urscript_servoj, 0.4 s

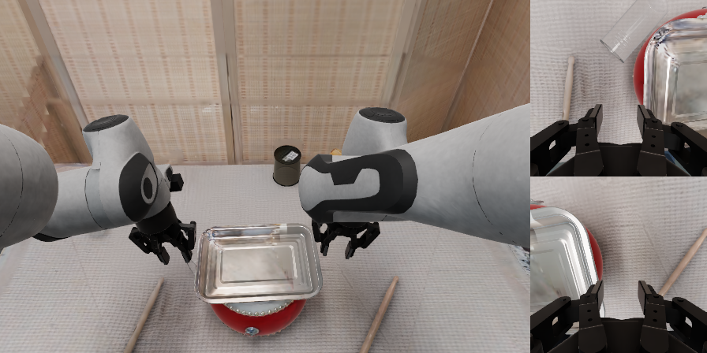R joints 4 -21 8 -159 12 135 -34, 349 -164 194, -6 9 -99, -15 -99 -8, 40. L joints -3 -20 -4 -158 -15 134 -38, 351 178 190, -8 -16 -98, -5 -99 16, 40. Camera -86 -2 834, 72 -2 -69, -3 -100 -1
servoj([0.0676, -0.3726, 0.1338, -2.7694, 0.2083, 2.3494, -0.5927]) # right
rq_move(135) # right
servoj([-0.0533, -0.3479, -0.0761, -2.7613, -0.2651, 2.3341, -0.6624]) # left
rq_move(136) # left

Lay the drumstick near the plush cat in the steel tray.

servoj([-0.0416, -0.3473, 0.0781, -2.8275, 0.1853, 2.3353, -0.5190]) # right
rq_move(134) # right
servoj([0.0254, -0.3156, -0.0673, -2.8143, -0.0859, 2.3226, -0.5911]) # left
rq_move(135) # left
